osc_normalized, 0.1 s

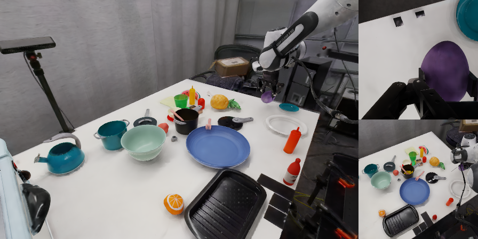R 535 -419 76, -6 -23 -97, -97 25 0, 53. Camera 317 569 496, 56 -63 -53, -76 -65 -2

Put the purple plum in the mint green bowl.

[0.027, 0.070, 0.077, 0.000, 0.000, 0.000, 0.72]
